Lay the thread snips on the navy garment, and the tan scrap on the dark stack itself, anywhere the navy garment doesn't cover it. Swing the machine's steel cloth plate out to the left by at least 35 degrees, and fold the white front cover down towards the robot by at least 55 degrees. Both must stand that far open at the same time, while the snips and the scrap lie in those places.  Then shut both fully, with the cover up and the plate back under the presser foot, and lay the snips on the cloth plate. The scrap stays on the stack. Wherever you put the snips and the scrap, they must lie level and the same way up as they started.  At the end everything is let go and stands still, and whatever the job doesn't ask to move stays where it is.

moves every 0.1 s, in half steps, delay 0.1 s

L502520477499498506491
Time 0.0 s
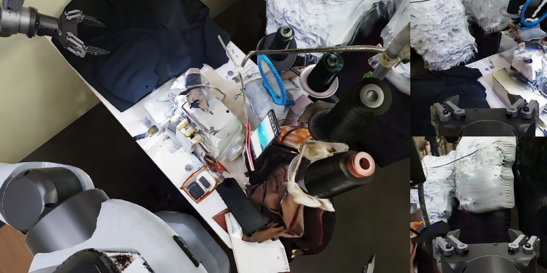C570 R601682240548529583586503449090e496690126 L432681383580558516521498402090e352652282

L506538453498496511491
L510548439496496512494
L509530458497500507500e487466465
L509530458497500507491e485458467
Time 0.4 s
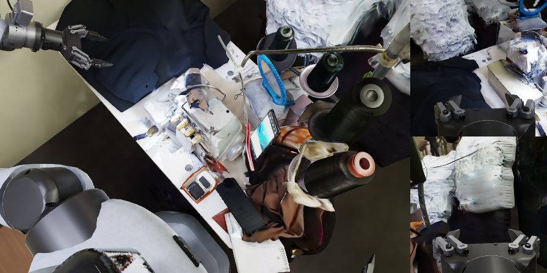C570 R601682240548529583586503449090e496690126 L433688374576563517524498403082e350651274

L503544450497496514491
L509550437495496515494
L509530458497500507500
L509530458497500507491
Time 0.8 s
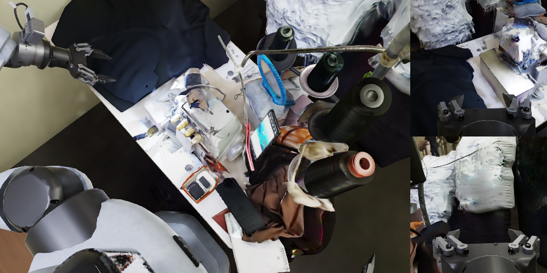C570 R601682240548529583586503449090e496690126 L434696365570569518527498404072e349646266

L506540451498496511491e495470463
L509548437496496512494e495462456
L507532455495500508500
L508532457495500508491
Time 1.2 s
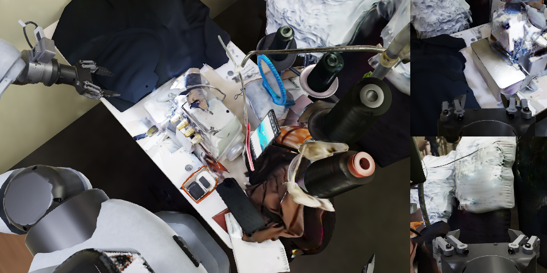C570 R601682240548529583586503449090e496690126 L435703356565574518529498404065e348642260

L506540451498496511491
L511548436496496512494e499462465
L509530456497500507500e497458485
L507532455495500508491
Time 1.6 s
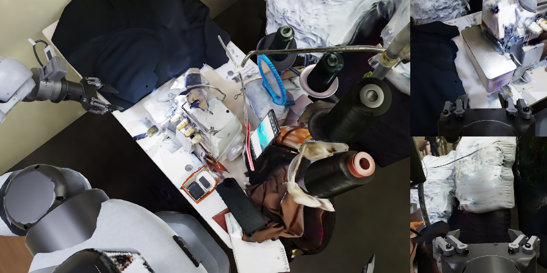C570 R601682240548529583586503449090e496690126 L436711347559579519531499405056e349638254

L503542450496496512491
L510544439496498512494
L510528457497498507500e498460494
L509524466496498505491e498454504
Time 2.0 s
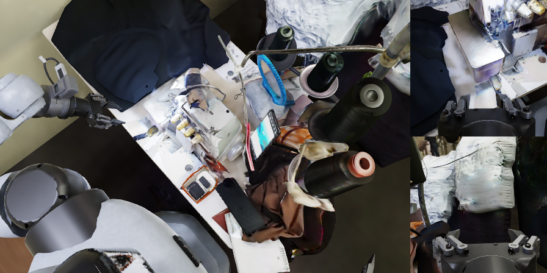C570 R601682240548529583586503449090e496690126 L437717339554582519534500406049e349634251

L503528465497500507491
L506524465497500507494
L504518473e499476503
L503514479498498504500e498472508
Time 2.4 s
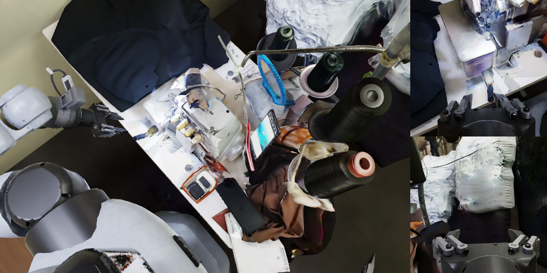C570 R601682240548529583586503449090e496690126 L437722334550585519535500406041e348628251

L501514480
L504510483
L501510487499500503500
L502508489
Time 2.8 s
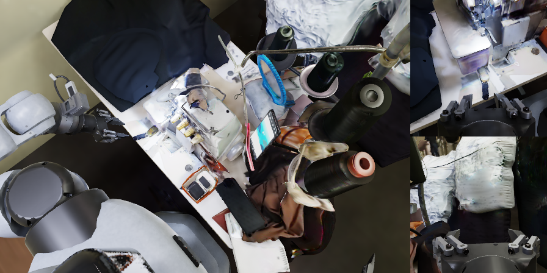C570 R601682240548529583586503449090e496690126 L437724331548586518535500407041e348625252

L504508488e499484510
L502508489499500503500e499482510
L501506490
L503502493
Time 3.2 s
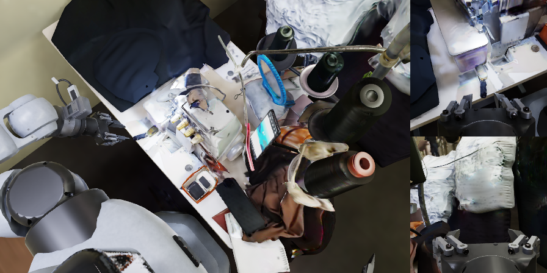C570 R601682240548529583586503449090e496690126 L438725329547587518536500407041e348624253

hold
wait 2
L512526504500508500500
L520546509500514500500
L519550511497514499500
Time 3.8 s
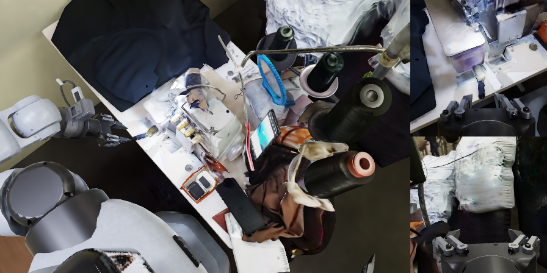C570 R601682240548529583586503449090e496690126 L440729330547587516530501405041e348625258

L509528506498508501500
L509522506
L512524504500502500500
L512524504e500502536
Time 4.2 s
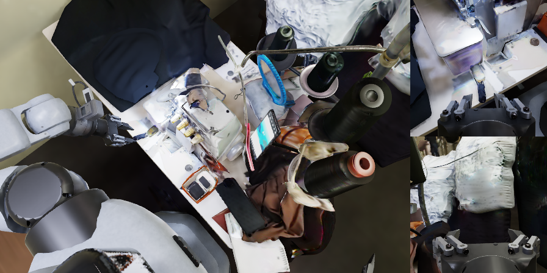C570 R601682240548529583586503449090e496690126 L442735331548587513526500404041e347628266

L509520506e500496533
L506518501
L503512501
L504508502
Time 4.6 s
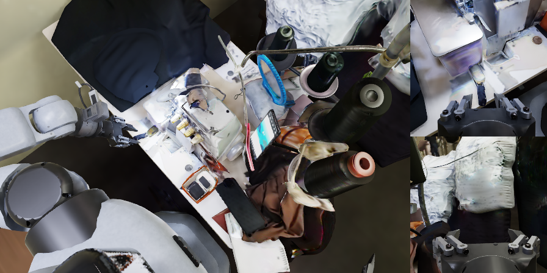C570 R601682240548529583586503449090e496690126 L444738331548587513526500403041e347629272

L505508504
L505510504
L505510504e501494523
L505510504e502490525
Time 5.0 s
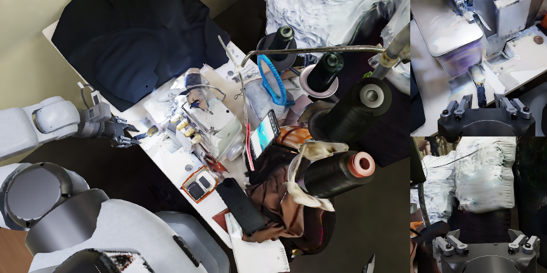C570 R601682240548529583586503449090e496690126 L445740332548587513526500404041e347629274

L500508500500502500460
L498504501500502500460
L497502499500500500470
L499500498500500500485
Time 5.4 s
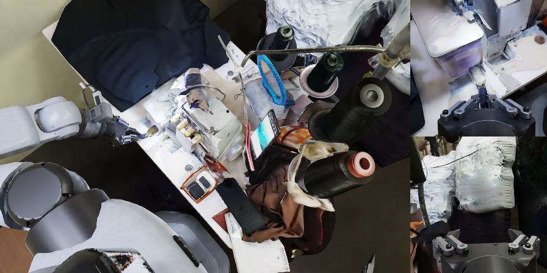C570 R601682240548529583586503449090e496690126 L446741332548587513525500403016e347628275

L499500498500500500485
L500500500500500500485
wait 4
L492500495
L486500493
L479500490
L479500490
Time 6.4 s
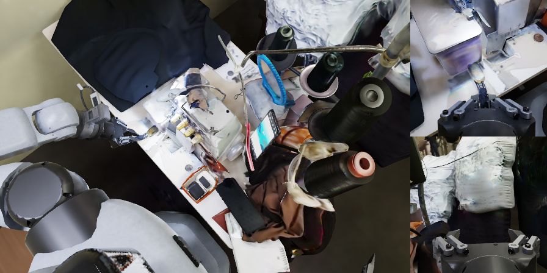C570 R601682240548529583586503449090e496690126 L443741330548587513525500403016e347626273

L481498493
L487498494
L488498496
L490500495e498508475
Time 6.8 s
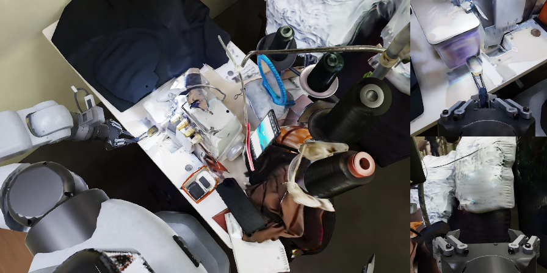C570 R601682240548529583586503449090e496690126 L440741329548587513525500403016e347625269

L491500497e499512472
L492498498
L492498498
L496500501
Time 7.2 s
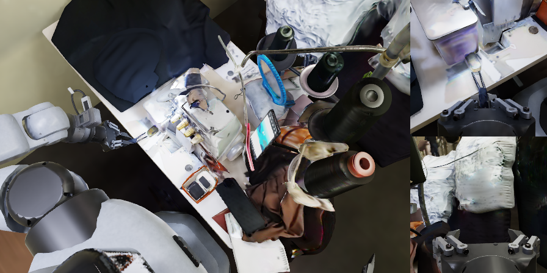C570 R601682240548529583586503449090e496690126 L438740328548587513526500403016e347625266

hold
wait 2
L488492522500492500490
L477484541500482500490
L477472560500478500490
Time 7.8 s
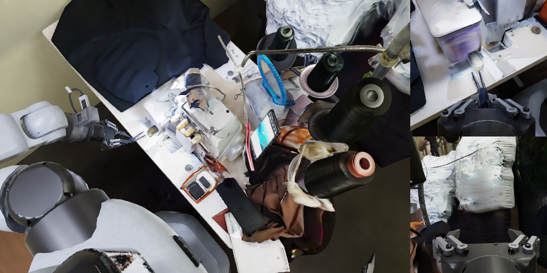C570 R601682240548529583586503449090e496690126 L435739333547587516533499406016e347626265

L486464566502476499490
L494472549503484501490
L496460553503486501490
L498442566502484499490
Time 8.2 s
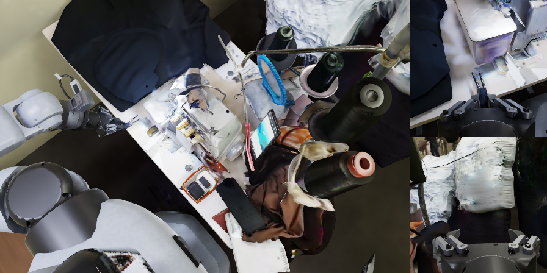C570 R601682240548529583586503449090e496690126 L433731343544587522545499411016e347627266

L501432585503486498490e500484543
L500438591503488501490e501472564
L495464587502494503490
L499482582
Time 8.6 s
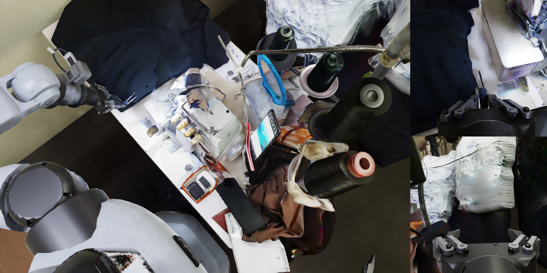C570 R601682240548529583586503449090e496690126 L434722358543587525551500414016e347626273

L498490578e510484570
L498492552e507474548
L493496552
L497494562
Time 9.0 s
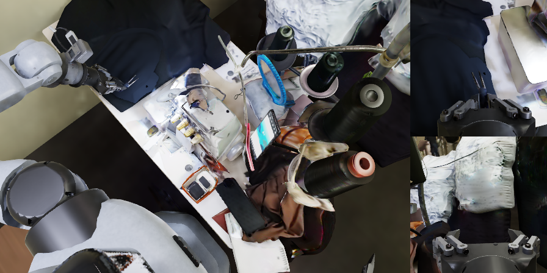C570 R601682240548529583586503449090e496690126 L434721369543587525551500414016e349624285

L501490578500498500490
L499494553
L499494553
L501492564e517496548
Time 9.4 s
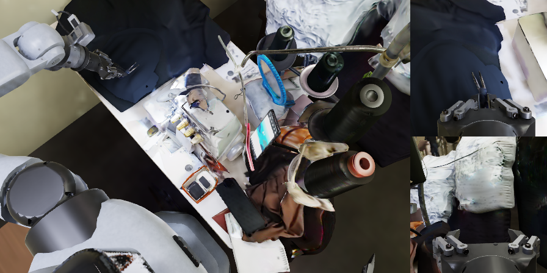C570 R601682240548529583586503449090e496690126 L434720381543587525552499414016e351625294

L502490580503498501490e521498558
L497494554
L498498549
L500498555
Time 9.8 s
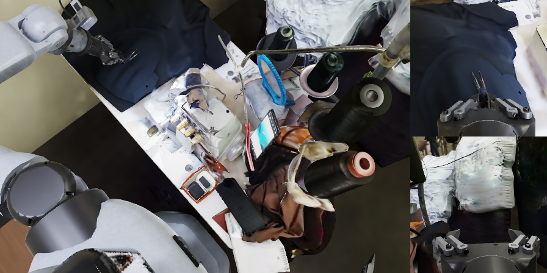C570 R601682240548529583586503449090e496690126 L434719393542587526552500415016e355625302

L500496559500498500490
L498498544
L499510527
L501520516
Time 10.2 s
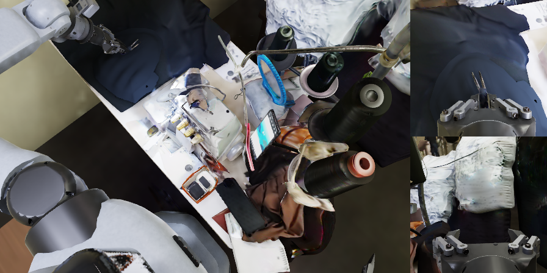C570 R601682240548529583586503449090e496690126 L435720402542587526553500415016e358626309

L499524510
L498520508
L499512506
L499510503
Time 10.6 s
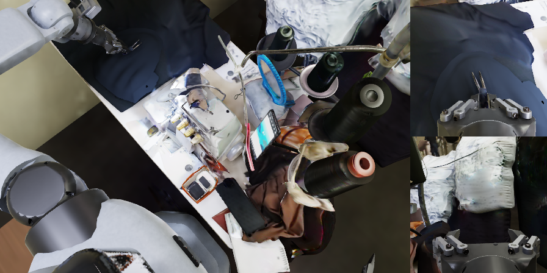C570 R601682240548529583586503449090e496690126 L434723403542587526553500415016e359626311

L501510502
L501512502
L500512500
L498512501
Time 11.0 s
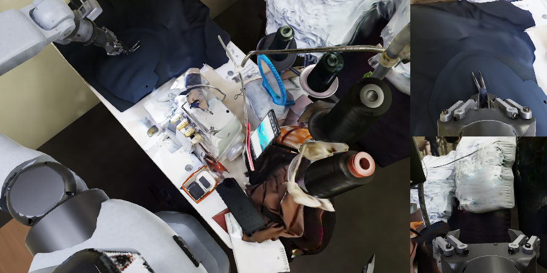C570 R601682240548529583586503449090e496690126 L434725403542587526553500415016e359626312

L498508501
L501504502e499510498
L501502502500500500519e498510497
L502500499499500498519
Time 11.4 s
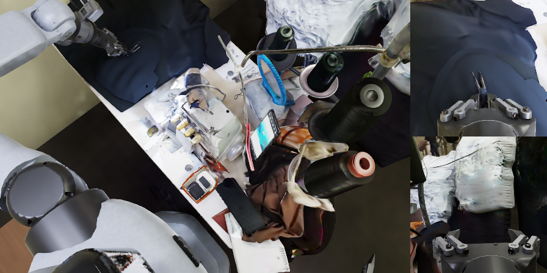C570 R601682240548529583586503449090e496690126 L435726404542587526553500415023e359627312

L497500499500498500516
L498500501500498500505
hold
hold
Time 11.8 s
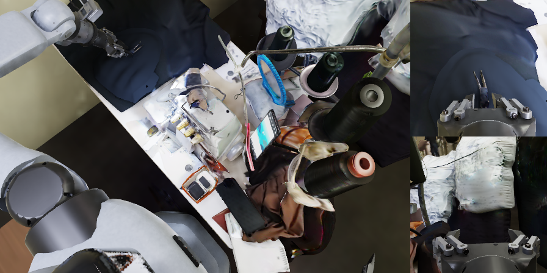C570 R601682240548529583586503449090e496690126 L434726404542587526553500415033e359627310

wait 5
L487470492500502500500
L475440483
L493434490502514499500
L519448492502526499500
L534458501502534499500
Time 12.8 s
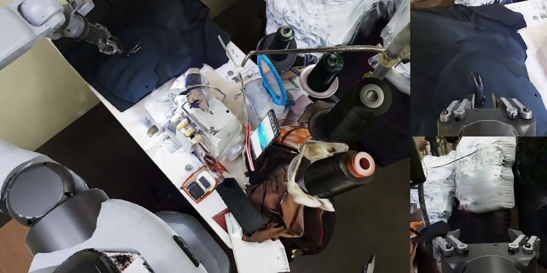C570 R601682240548529583586503449090e496690126 L434716400545587521544499410033e358626309

L537464505502536499500
L539464505502536499507
L538464507501536502507
L539464508501536502507e527518542
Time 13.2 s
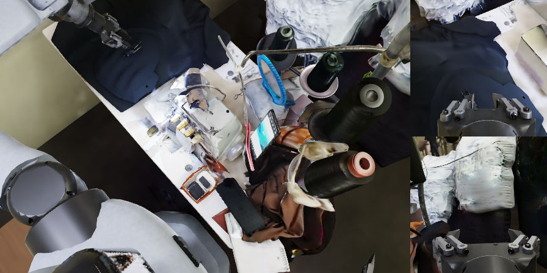C570 R601682240548529583586503449090e496690126 L442709400549587508518499402039e362626316

L540464507502536499500e530520542
L540462507501536497500
L539464505502536499500
L542462506502536499505
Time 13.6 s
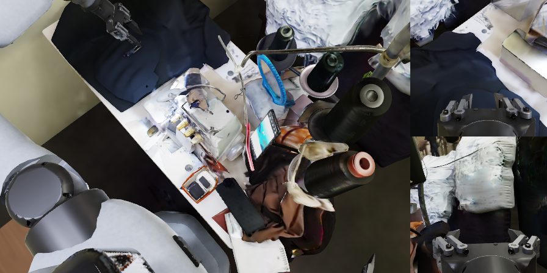C570 R601682240548529583586503449090e496690126 L451701399549587493487499401042e370628326

L540462500502536499505
L542458494502536499506
L543456489502536499500
L545454481501536497505
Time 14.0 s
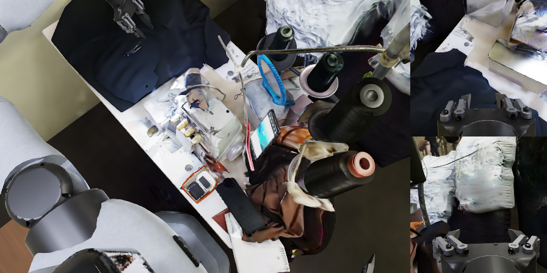C570 R601682240548529583586503449090e496690126 L458695397546587482464499407048e376628332

L546456475505534497500
L525470486502520499500
L526468474497526502500e534418519
L533458462495536503500e553378523
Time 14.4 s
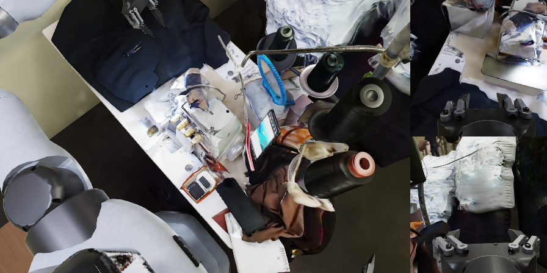C570 R601682240548529583586503449090e496690126 L467689391544585473446501416051e384621337

L539436451498546504506e568346520
L532420446501548504506e574328507
L525420443503546505508e573334495
L523432444505540504505e571358485
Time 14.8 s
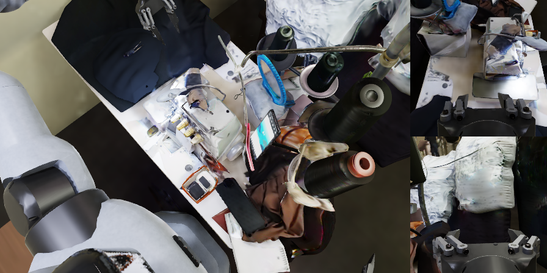C570 R601682240548529583586503449090e496690126 L476677381536585461425501433058e393605340

L523466440502530503505
L523488437501524504500
L523492444498520501500
L524494441500516500500e515464486
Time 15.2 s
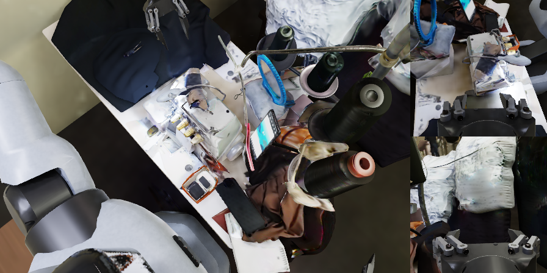C570 R601682240548529583586503449090e496690126 L482672369526586456414500449062e401588337

L524500434500514500500e511460481
L519504430500514500500
L511504455500510500500
L509504463500506500500e513472487
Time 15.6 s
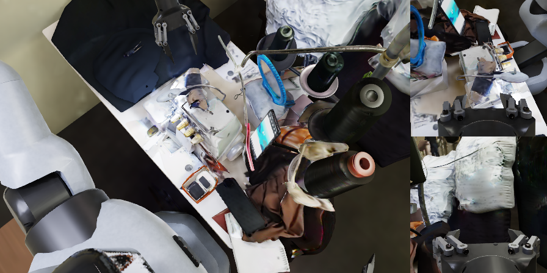C570 R601682240548529583586503449090e496690126 L485672359523586454411500455062e403583335

L512504464500506500500e519466485
L507506462499506503500
L506506470498506501500
L506504477
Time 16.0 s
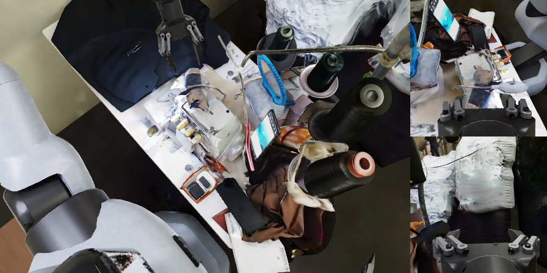C570 R601682240548529583586503449090e496690126 L487673352521586453409499459062e405578332

L507502481e516474487
L505502482502502499500e521468484
L501502487
L503502486500504500500
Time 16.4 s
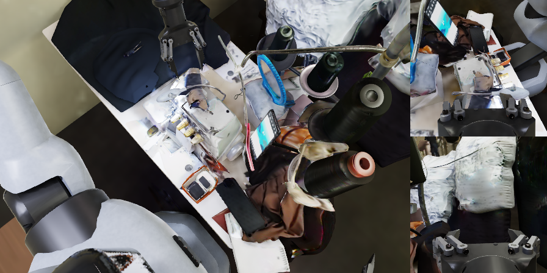C570 R601682240548529583586503449090e496690126 L488673349521586453409500459062e407575331

L504502488
L505502485e515484493
L502502489e518482491
L499502496
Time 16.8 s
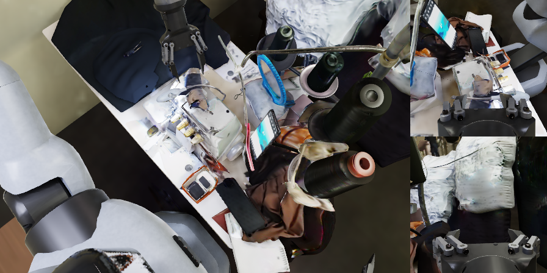C570 R601682240548529583586503449090e496690126 L489673347520586453408500461062e409573330

hold
hold
hold
L506522487498504501500
L509538477498506501500
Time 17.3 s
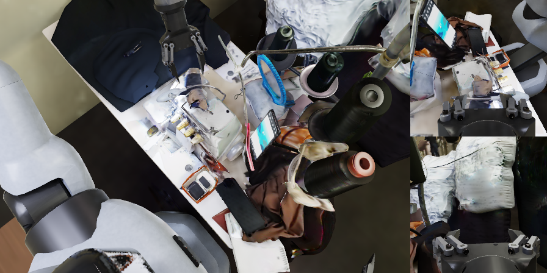C570 R601682240548529583586503449090e496690126 L490676346520586453408500462062e410573330

L509540473498508501500
L506520484
L506516487
L505520490
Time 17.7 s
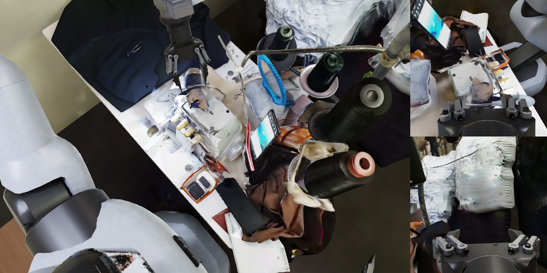C570 R601682240548529583586503449090e496690126 L491680343518586452407500464062e412573331

L503522486
L502516489
L503512491
L503508493
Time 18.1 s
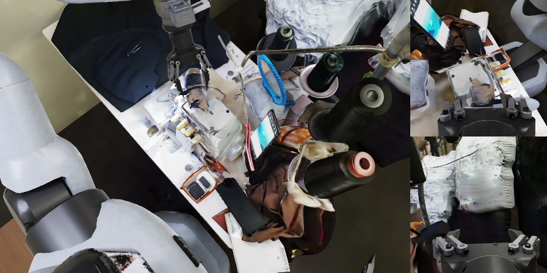C570 R601682240548529583586503449090e496690126 L491683341518586452407500464062e413574332

L501508494
L502510496
L503512493
L503510493
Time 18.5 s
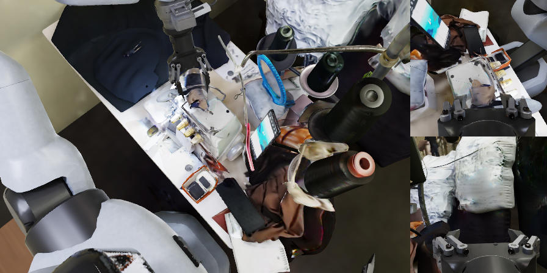C570 R601682240548529583586503449090e496690126 L492685340518586452407500464062e413574332

L501506494500500500460
L501502497500500500460e492506503
L502500499500500500460
L502498499500500500460
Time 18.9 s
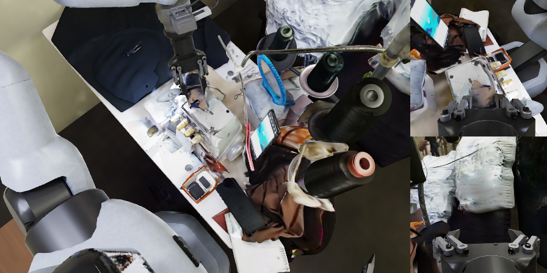C570 R601682240548529583586503449090e496690126 L492686340518586452407500464041e413575333

L500500500500500500460
L500500500500502500460
hold
hold
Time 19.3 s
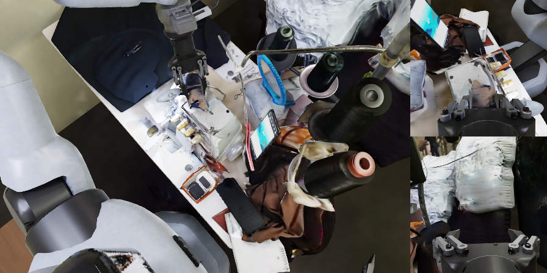C570 R601682240548529583586503449090e496690126 L492686340518586452406500465041e413575333

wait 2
L506490506
L512482511
L519470519
L522462519
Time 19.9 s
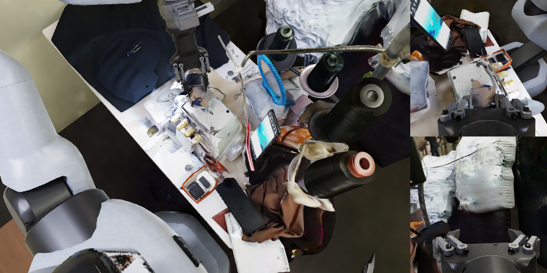C570 R601682240548529583586503449090e496690126 L494683341518585451406499465041e414574333

L517454527
L512448533
L494458549502496499490
L479468559502494499490
